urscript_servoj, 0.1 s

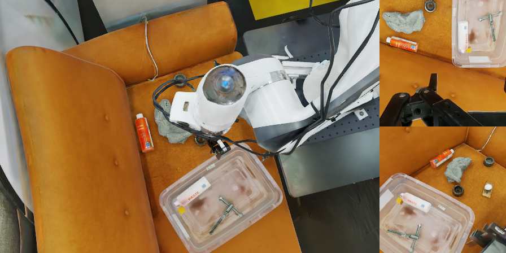R joints 7 -16 4 -146 5 134 -13, 437 93 595, 7 6 -100, -32 95 4, 78. Camera 516 240 1499, -5 -20 -98, -97 24 0
servoj([0.1207, -0.2833, 0.0703, -2.5532, 0.0953, 2.3450, -0.2187])
rq_move(26)

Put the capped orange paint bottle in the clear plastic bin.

servoj([0.1156, -0.1505, 0.0464, -2.5511, 0.0400, 2.4613, -0.3712])
rq_move(24)
